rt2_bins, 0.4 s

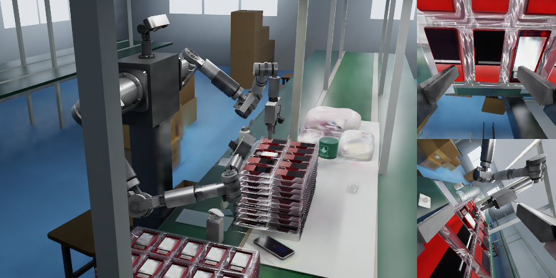R 430 -3 354, -9 99 5, 47 0 88, 80. L 483 266 310, 0 0 -100, 2 -100 0, 77. Camera 857 -1616 978, -32 88 -34, 94 34 0

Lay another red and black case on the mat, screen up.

0 128 128 128 128 128 128 0 128 124 110 127 128 128 9
